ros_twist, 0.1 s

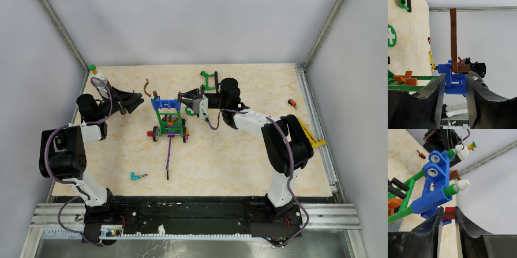R 381 35 231, 4 100 0, 59 -3 81, 15. L 405 201 209, 65 -76 0, -1 -1 100, 29. Camera -158 -46 946, 49 4 -87, 1 -100 -4

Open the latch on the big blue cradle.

right_twist: {linear: {x: -0.010, y: -0.001, z: -0.013}, angular: {x: -0.05, y: -0.45, z: -0.04}}
right_gripper: {position: 0.011}
left_twist: {linear: {x: 0.000, y: 0.000, z: 0.000}, angular: {x: 0.00, y: 0.00, z: 0.00}}
left_gripper: {position: 0.029}
